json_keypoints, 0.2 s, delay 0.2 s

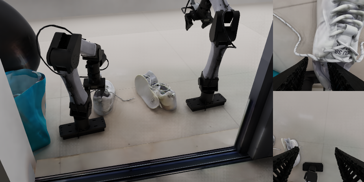R 273 -356 307, 42 2 -91, 1 -100 -2, 94. L 157 221 60, 0 4 -100, -21 -98 -4, 51. Camera -857 335 778, 79 -25 -57, -31 -95 0
{"right": {"points": [222.3, -359.3, 415.8, 272.7, -299.3, 308.4, 273.4, -413.3, 305.7]}, "left": {"points": [157.1, 216.8, 179.4, 149.3, 186.7, 58.2, 164.1, 255.9, 60.8]}}

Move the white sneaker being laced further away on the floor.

{"left": {"points": [157.2, 217.3, 179.4, 154.7, 212.0, 59.2, 158.8, 231.5, 59.9]}}
